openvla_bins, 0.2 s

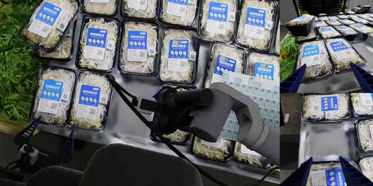R 30 51 1005, -52 4 85, 19 -97 16, 66. L -244 96 1006, 35 -85 40, 93 36 -7, 103. Camera 1122, 0 -17 -98

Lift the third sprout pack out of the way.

128 128 128 128 128 128 162 131 134 127 129 128 126 255
